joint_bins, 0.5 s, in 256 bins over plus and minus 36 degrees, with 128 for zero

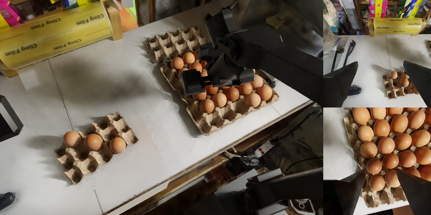R joints -10 86 61 -46 1 4, 319 -288 104, 31 -8 -95, -25 -97 0, 59. L joints -2 70 75 -45 0 -1, 351 219 290, 76 -3 -65, -3 -100 1, 86. Camera 70 5 611, 43 -23 -87, -47 -88 1

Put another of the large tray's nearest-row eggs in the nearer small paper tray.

56 108 110 125 134 144 172 128 128 128 128 128 128 255
